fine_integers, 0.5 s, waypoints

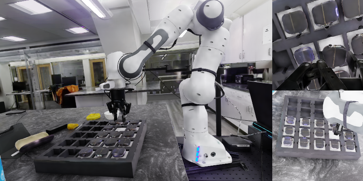R 381 -15 102, 2 -1 -100, -94 35 -2, 44. Camera 197 733 349, 11 -99 -13, -99 -10 -8
38076,-1501,10219,-17842,25732,-299,4394

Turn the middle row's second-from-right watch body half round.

38046,-1240,7700,-21346,23040,46,3316
